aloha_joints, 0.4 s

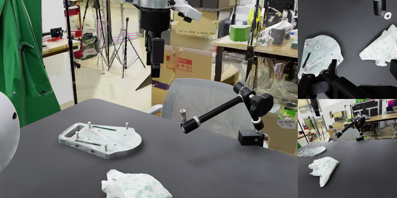R joints 27 11 -17 -112 9 123 -132, 585 131 299, 1 6 -100, -67 -74 -6, 84. Camera -78 -411 566, 71 60 -38, 64 -77 0
[0.478, 0.192, -0.297, -1.953, 0.149, 2.142, -2.310, 0.99]

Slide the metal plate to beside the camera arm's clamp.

[0.547, 0.377, -0.161, -1.825, 0.081, 2.183, -2.488, 0.62]
